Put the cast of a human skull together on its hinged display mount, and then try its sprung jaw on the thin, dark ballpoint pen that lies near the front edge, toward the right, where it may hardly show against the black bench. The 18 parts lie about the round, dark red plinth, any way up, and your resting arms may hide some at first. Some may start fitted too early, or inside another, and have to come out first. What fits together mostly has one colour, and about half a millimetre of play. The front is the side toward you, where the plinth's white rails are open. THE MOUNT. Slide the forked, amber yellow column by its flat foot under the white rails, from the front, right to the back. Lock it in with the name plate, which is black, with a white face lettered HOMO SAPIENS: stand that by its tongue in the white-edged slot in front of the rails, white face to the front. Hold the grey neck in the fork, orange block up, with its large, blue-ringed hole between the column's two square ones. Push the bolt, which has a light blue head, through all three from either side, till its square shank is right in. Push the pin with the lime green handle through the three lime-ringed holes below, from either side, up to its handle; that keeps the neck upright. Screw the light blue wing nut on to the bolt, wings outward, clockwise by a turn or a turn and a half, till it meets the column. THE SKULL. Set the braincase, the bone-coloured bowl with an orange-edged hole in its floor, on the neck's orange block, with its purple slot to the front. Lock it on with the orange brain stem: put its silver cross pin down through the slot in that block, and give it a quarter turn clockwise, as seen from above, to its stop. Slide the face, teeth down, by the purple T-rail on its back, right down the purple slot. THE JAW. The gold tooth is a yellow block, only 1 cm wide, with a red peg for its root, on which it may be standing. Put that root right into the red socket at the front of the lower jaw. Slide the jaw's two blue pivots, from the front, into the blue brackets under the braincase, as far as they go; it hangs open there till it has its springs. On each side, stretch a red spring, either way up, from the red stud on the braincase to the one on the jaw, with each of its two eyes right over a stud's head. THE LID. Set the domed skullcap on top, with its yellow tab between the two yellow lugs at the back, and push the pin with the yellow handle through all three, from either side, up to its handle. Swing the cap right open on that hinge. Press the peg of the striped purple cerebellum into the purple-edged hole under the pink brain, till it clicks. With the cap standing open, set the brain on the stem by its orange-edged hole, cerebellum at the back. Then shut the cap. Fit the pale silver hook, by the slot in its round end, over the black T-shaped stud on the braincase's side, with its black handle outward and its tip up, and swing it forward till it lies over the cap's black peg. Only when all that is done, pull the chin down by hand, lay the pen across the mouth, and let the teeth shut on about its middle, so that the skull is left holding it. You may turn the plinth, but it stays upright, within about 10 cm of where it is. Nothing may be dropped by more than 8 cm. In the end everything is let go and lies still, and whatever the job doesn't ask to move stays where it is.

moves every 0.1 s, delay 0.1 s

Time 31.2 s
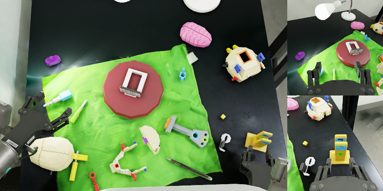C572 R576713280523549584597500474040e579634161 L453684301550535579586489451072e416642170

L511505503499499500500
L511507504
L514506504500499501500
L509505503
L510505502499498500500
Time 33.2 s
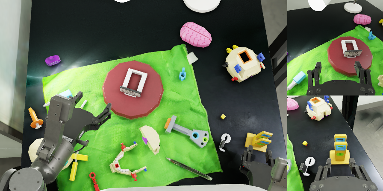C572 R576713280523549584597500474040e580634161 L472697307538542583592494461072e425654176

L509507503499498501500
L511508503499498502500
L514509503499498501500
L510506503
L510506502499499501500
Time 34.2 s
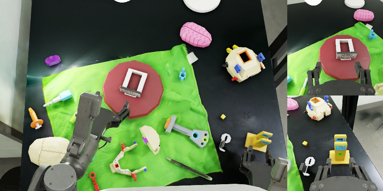C572 R576713280523549584597500474040e581634161 L483703310531546583594497467072e434660180

L508505502499499501500
L507505502
L507504502499499501500
L506505501
L505503501
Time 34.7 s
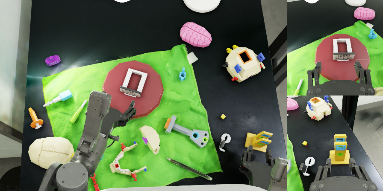C572 R576713280523549584597500474040e581634161 L486705310528548583595498469072e437662181

L504503501
L504502502500499501500
L504502501
L505502501
L504503501
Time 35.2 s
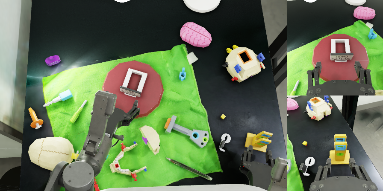C572 R576713280523549584597500474040e581634161 L488706311527548583595499470072e439663182

L504502501499499501500
L504502501
L505502501
L504503501
L504502501
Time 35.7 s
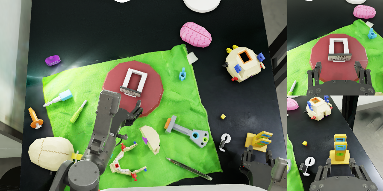C572 R576713280523549584597500474040e581634161 L490707311526549583596499471072e440664183

L504501501500499501500
L503502501
L504502500e497502504
L502501500e496501504
hold
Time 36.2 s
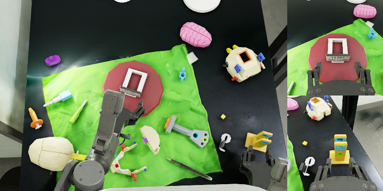C572 R576713280523549584597500474040e581634161 L491708312524550583596500472072e441664184

hold
hold
R501502503 L502504504
R502503505 L502507508
R502504506501501500500 L503507509500501500500
R502503506 L503505508
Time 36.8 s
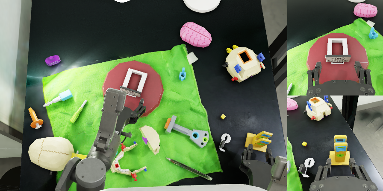C572 R576714281523549584596500474040e581636162 L492710313525550583596501471072e441665186

R501503505 L503504507
R502503506 L502502504
R502504506 L502500502
R502503506 Le494501504
R502503505 Le494501504
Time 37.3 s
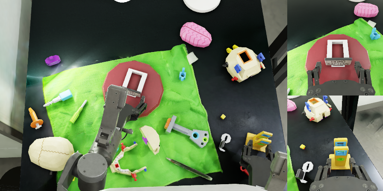C572 R577715284524549584596500473040e580639164 L492712315525550583596501471072e442667188

R502503505
R501502503
R501502502 L500501501
R501502502 L500502503
R501502502 L501502504
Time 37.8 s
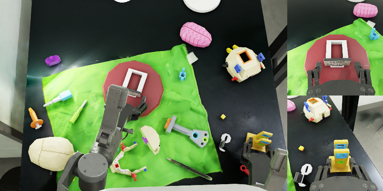C572 R578717286524549584596500473040e580640165 L493712316525550583596501470072e440667189

R501501502 L501501504
R501501502 L501501504
R501501503 L502501504
R501502503 L502502503
R501502502 L502502503
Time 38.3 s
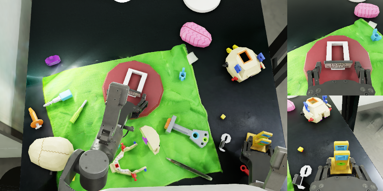C572 R578717287524549584596500473040e580641165 L493713317525550583596501471072e441668191

R501502502 L502501503e495502507
R501501502 L502501504e495502507
R501501502 L501502504
R501501502 L501501503
R501501501500500500461 L502500501500500500460
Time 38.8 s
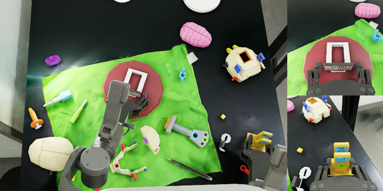C572 R578718288524549584596500473040e580642166 L493714319525550583596501471072e440668193

R501500500500500500461 L502500500500500500460
R500500500500500500473 L501500500500500500460
R500500500500500500477 L500500500500500500460
R500500500500500500477 L500500500500500500460
R500500500500500500477 L501500500500500500460
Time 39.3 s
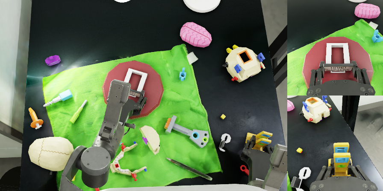C572 R578718288524549584596500473024e580643166 L494714319525550583596501471057e440668193

hold
hold
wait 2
R499494501 L500498500
R498488501 L500496500
R498484502501499500490 L500494500
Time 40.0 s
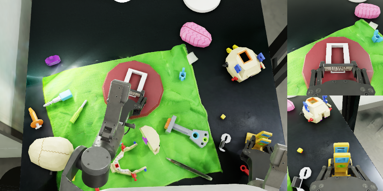C572 R578718288523549584596500473024e580642166 L494714319525550583596501471057e440668193

R498488501 L500495500
R494492503501497500490 L500495500
R489494505501495500490 L500494500
R485494506501494500490 L500493500
R489495505501495500490 L500494500
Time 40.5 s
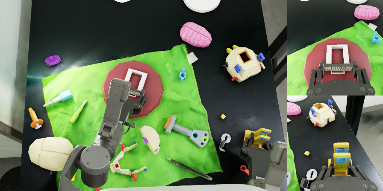C572 R576713289520548585597500477024e581641165 L494712319525550583596501471057e440668193

R489496505501495500490 L500491500
R487496506501495500490 L499487500
R484495507502494500490 L498484500
R488496506502495500490 L497488500
R488497505501495500490 L492492499500501500490
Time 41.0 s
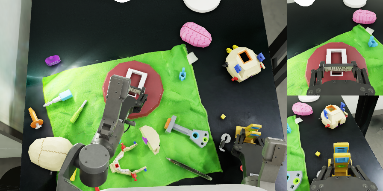C572 R570711292513547587599500485024e584642167 L494707319526550583595501470057e440668193

R486498505501494500490 L486494499500503500490
R484497505501494501490 L482494499501503500490
R489497504501495500490 L486496500
R489497504501495500490 L487499500501502500490
R487496505501494500490 L486500501501503500490
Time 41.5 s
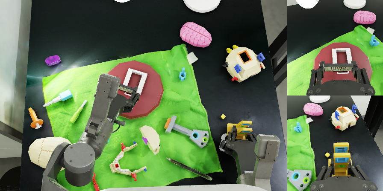C572 R563711294504546589600501495024e586643168 L489704319530549582594500466057e434667192

R485496505501493500490 L481501502500503501490
R487496504501495500490e500502502 L485501502
R487497504501495501490e500503502 L485501502501502500490
R486496504500494501490 L485501502501503500490
R486497504500493500490 L481504501500503501490
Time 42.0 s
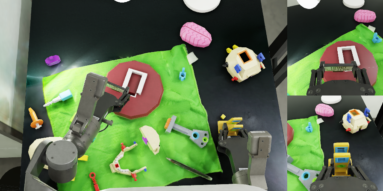C572 R557710296495545589600501505024e588644170 L483705319535549580592499461057e428665192

R488496504501495500490 L485502502
R487496504501495501490 L485502502501502501490
R485497504501493501490 L485502502501504500490
R485497504500493500490 L482503502500503500490
R488498503500495500490 L484502502501502501490
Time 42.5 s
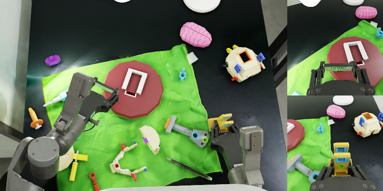C572 R551709298485545588599502515024e590645172 L477706320540548578589499455057e422663193

R487496503501494500490 L485501502501502501490
R486496503501493500490 L484503501500503500490
R485496504500493500490 L483503502500503500490
R488496504501494501490 L485502503501502501490
R487495504501494501490 L485501503501502501490
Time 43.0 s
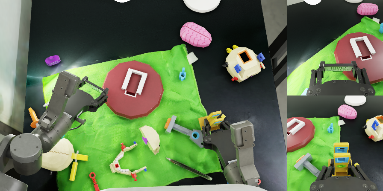C572 R545709299477546586597501525024e593647175 L471708320544548576587499451057e417661194

R486498503500493500490 L484502502501503500490
R485497503500493500490 L482502502501503501490
R488497503501494500490 L485502502500502501490
R487496503501494501490 L492500502
R486497503500493501490 L496499501
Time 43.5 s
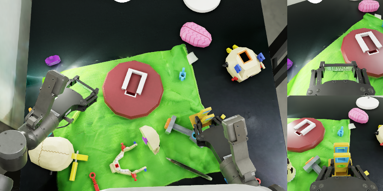C572 R538707301467545583593502536024e596649179 L464709321547548574584500446057e413658196

R485497503500493500490 L498499501
R488498503501495500490e500505506 L498499501
R488498502501494500490 L498499501
R486498503500493500490 L499499501
R485497504500492500490 L499499500
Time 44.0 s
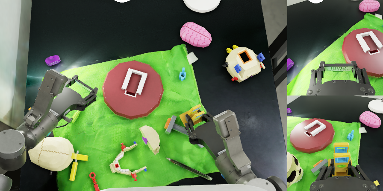C572 R532707302458545579589502546024e597651183 L464709321547548574584500446057e413658196

R488497503500495501490
R489498502500495501490
R486498502500493500490
R485498504501492500490
R488498503501494500490
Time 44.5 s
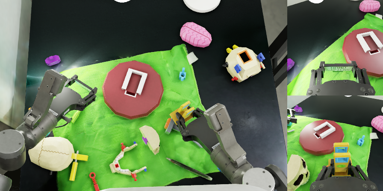C572 R525706303449545573583503556024e599654189 L464709321547548574584500446057e412658196

R489499502500494500490
R486499502500493500490
R485498504500493500490
R489498503500495500490
R489498502501494500490
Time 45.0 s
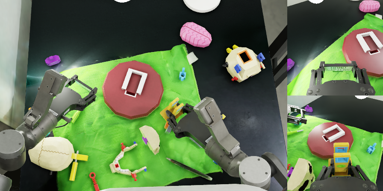C572 R519705305441545567576503564024e600657194 L464709321547548574584500446057e412658196

R486500502500493500490
R485500503500492499490
R489499503500494500490
R489499503501494500490e497506510
R487500502500493500490e496506512
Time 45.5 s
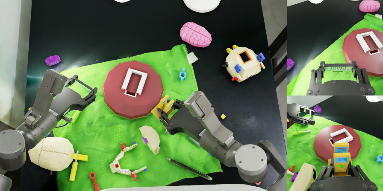C572 R513705306434545560568503573024e600660201 L464709321547548574584500446057e412658196

R485499503500493500490
R489498503500495500490
R488499503500494500490
R485499502500493499490
R484499503501493499490
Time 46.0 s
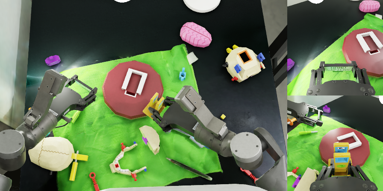C572 R507705307428546552559503580024e599662208 L464709321547548574584500446057e412658196

R488498502501494500490
R489499503500494500490
R486500503500493499490
R484499503500493499490
R488499502500494500490
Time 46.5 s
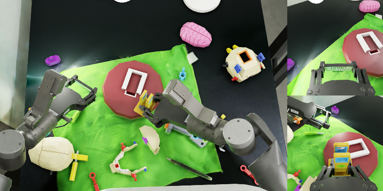C572 R501705309423547544551502586024e598664215 L464709321547548574584500446057e412658196

R488499502501494500490
R487500502501494499490
R486499502500494499490
R488499502500494499490
R489500503501494499490
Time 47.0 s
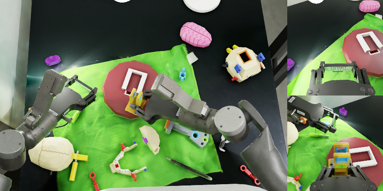C572 R494705310419548534540502592024e596666224 L464709321547548574584500446057e412658196

R490501503501495499490
R491501502500496499490
R491500501500496500490
R492500501501496500490
R493500502501497499490
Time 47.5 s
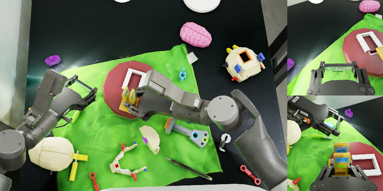C572 R490706311418549528533501595024e594666230 L464709321547548574584500446057e412658196

R495500501
R497501501
R499504500
R499504500
R499503500
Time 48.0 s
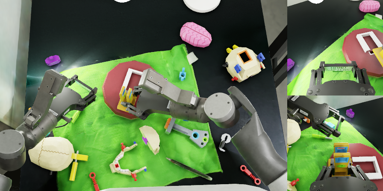C572 R489707311417550527531500595024e593667232 L464709321547548574584500446057e412658196

R499503500
R499503500
R499503500
R499503501
R499503501
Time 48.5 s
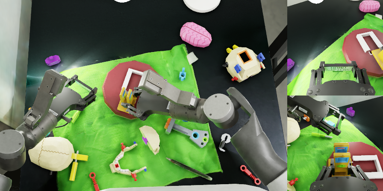C572 R489709311417550527531500595024e593667232 L464709321547548574584500446057e412658196

R499503501
R499503501
R499503501
R499502500
R498501500
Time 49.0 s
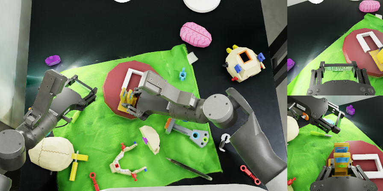C572 R489711312417550527531500595024e592667232 L464709321547548574584500446057e412658196

hold
hold
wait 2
R500499500500499501490
R500499500500498502490
hold
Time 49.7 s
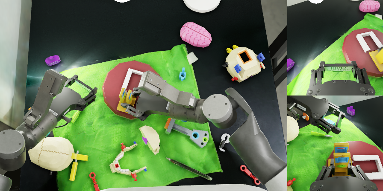C572 R488711312417549526530500595024e592667232 L464709321547548574584500446057e412658196

R501502501
R501502501
hold
R500500501
R500501501
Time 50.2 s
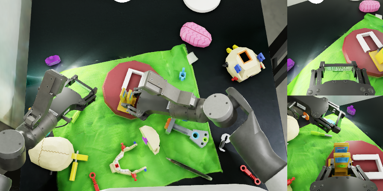C572 R489712312417549525530501596024e592667233 L464709321547548574584500446057e412658196

R500500502
R500499503
R500498504
R501499504
R501500504
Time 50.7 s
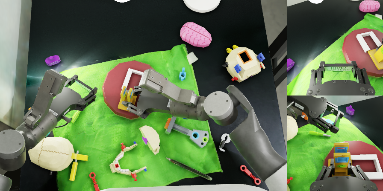C572 R489712313416549525529500596024e592667234 L464709321547548574584500446057e412658196

R501500504
R501499503
R501499503
R500500503
R500500504
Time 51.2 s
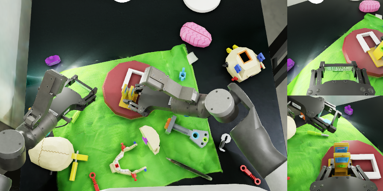C572 R490712315416549525529500596024e592667235 L464709321547548574584500446057e412658196

R501500503
R501499503
R501499504
R501499505
R500499504
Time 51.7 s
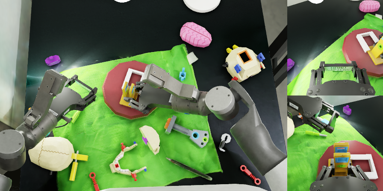C572 R490712316416549525529500596024e591667236 L464709321547548574584500446057e412658196

R500499502
hold
hold
hold
hold
hold
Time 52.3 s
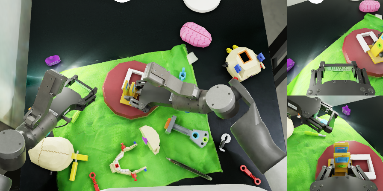C572 R490712317416549525529501596024e591667236 L464709321547548574584500446057e412658196

R500499502
R501499505
R502499506
R502500507
R502500507
R502501507
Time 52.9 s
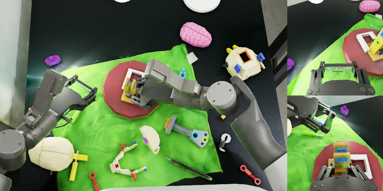C572 R491712319416548525529501596024e591666238 L464709321547548574584500446057e412658196

R501501506
R501500506
R500500505
R500500506
R500500505
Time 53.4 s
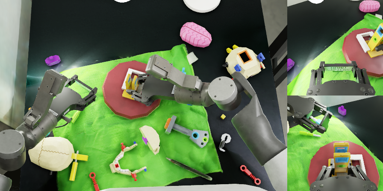C572 R492712322416548525529501596024e590666240 L464709321547548574584500446057e412658196

R500499506
R501499506
R501499506
R502499507
R502499507
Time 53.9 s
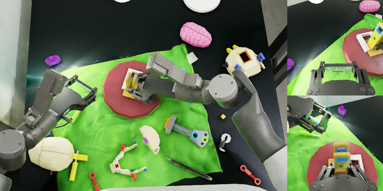C572 R492712322416548524528502596024e590666241 L464709321547548574584500446057e412658196

R502499508
R503500510
R503500511
R503500510
R504500511
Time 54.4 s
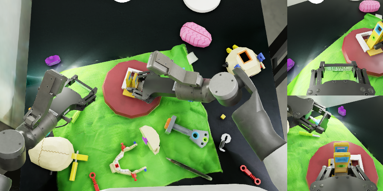C572 R492712323415548523527502596024e590666242 L464709321547548574584500446057e412658196

R504500512
R504500513
R504500512501503499490
R504500510501503499490
R505500509501502499490
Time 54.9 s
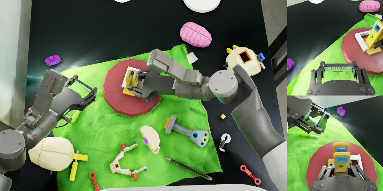C572 R492712324415548522527502596024e589666243 L464709321547548574584500446057e412658196

R505500509501502499490
R504500509501503499490
R504500509502503499490
R504500509502503499490
R504500509502502499490
R505500509
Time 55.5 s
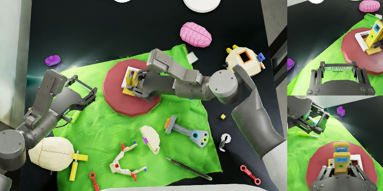C572 R492712324415548523527502596024e589666243 L464709321547548574584500446057e412658196

R505500509
R504500509
R504500509
R504500509
R504500508
R504500508
R504500508
R504500507
R502500502
R502500502
R502500502
R502500501
R502500501
R502500502
R502500501
R502500501
R502500501
R502500501
R501500500
R500500499
hold
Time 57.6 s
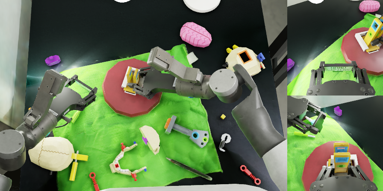C572 R492712326416548525529500596024e589666243 L464709321547548574584500446057e412658196

R499500497
R499499496500499500490
R499499496
R499500496
R498500496
R498499496
R499499496
R498500497
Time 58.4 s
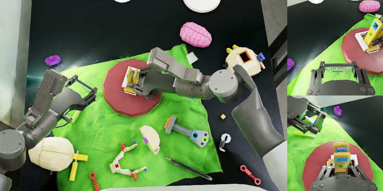C572 R493712326416549525529500596024e589666243 L464709321547548574584500446057e412658196

R498500497
R498499497
R498499499
R499500499
hold
R499499500
R500499501
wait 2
R500499502
R501498503
R501499504
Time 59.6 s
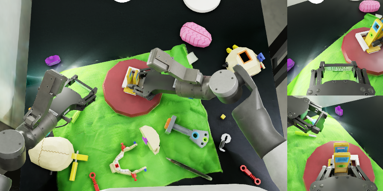C572 R492712325416549524528500596024e589666243 L464709321547548574584500446057e412658196

R502499505
R502500506
R502500506
R501500507
R501500508
